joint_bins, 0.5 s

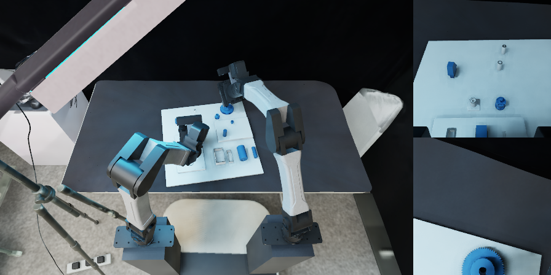R joints 17 134 115 -32 -5 -4, 543 -71 68, 56 26 -78, 40 -92 -2, 47. L joints -33 101 43 17 -33 -24, 375 100 31, 83 12 -54, 13 -99 -2, 31. Camera -194 41 917, 55 -1 -84, -2 -100 0

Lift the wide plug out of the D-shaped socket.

125 77 52 154 69 79 102 128 128 128 128 128 128 105
